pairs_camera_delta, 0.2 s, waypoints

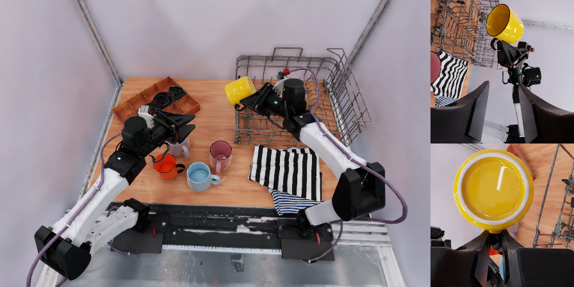R 108 -151 858, -64 -46 62, 57 26 78, 12. L -80 -72 768, 61 -58 53, 6 -64 -77, 43. Camera 928, -1 -52 -85

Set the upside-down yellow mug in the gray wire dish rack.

R: position x=+11 y=+0 z=+21 rotation rx=-1.7 ry=+5.9 rz=-10.0 grip=-12 | L: position x=-30 y=+21 z=+34 rotation rx=-8.8 ry=-13.4 rz=+0.5 grip=-1
